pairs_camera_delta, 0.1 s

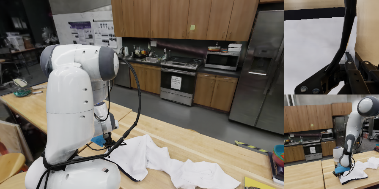R -214 348 946, 6 89 46, -84 -20 50, 9. Camera 742, -4 -90 -44

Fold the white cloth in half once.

position x=-1 y=+2 z=-1 rotation rx=-0.5 ry=+0.0 rz=+0.0 grip=-9
